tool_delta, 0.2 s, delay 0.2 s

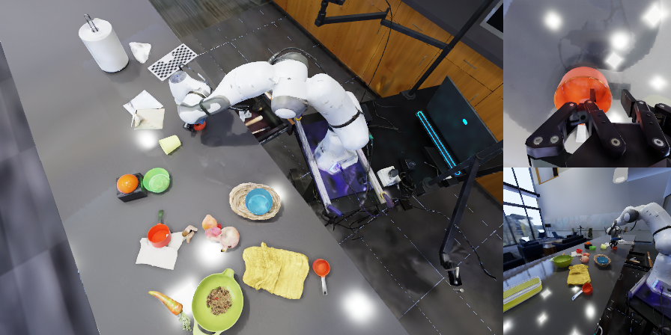R -291 1087 749, 0 100 0, -34 0 -94, 37. Camera 1119, 0 90 43, 100 0 0

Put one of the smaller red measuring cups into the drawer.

R499500503500500500463
